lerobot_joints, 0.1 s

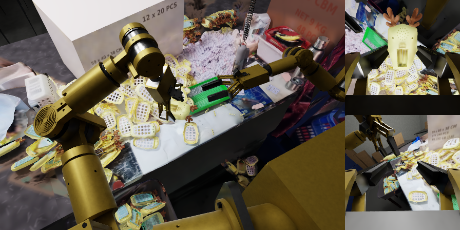R joints -70 56 76 -115 82 57 -11, 410 -11 280, 22 94 -25, 88 -30 -37, 71. L joints -5 74 -24 -91 -92 98 50, 400 118 269, 5 -32 -95, -61 74 -28, 66. Camera -33 356 927, 52 -26 -81, -46 -89 0
{"right_j1.pos": -70.0, "right_j2.pos": 56.1, "right_j3.pos": 76.2, "right_j4.pos": -115.1, "right_j5.pos": 81.8, "right_j6.pos": 56.6, "right_j7.pos": -11.5, "right_grip.pos": 78, "left_j1.pos": -4.7, "left_j2.pos": 74.2, "left_j3.pos": -24.4, "left_j4.pos": -90.6, "left_j5.pos": -91.8, "left_j6.pos": 98.5, "left_j7.pos": 50.3, "left_grip.pos": 73}

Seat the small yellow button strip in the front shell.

{"right_j1.pos": -56.1, "right_j2.pos": 56.4, "right_j3.pos": 72.4, "right_j4.pos": -117.4, "right_j5.pos": 70.6, "right_j6.pos": 74.3, "right_j7.pos": 12.5, "right_grip.pos": 72, "left_j1.pos": 0.8, "left_j2.pos": 73.7, "left_j3.pos": -23.0, "left_j4.pos": -94.6, "left_j5.pos": -86.7, "left_j6.pos": 98.9, "left_j7.pos": 62.6, "left_grip.pos": 61}
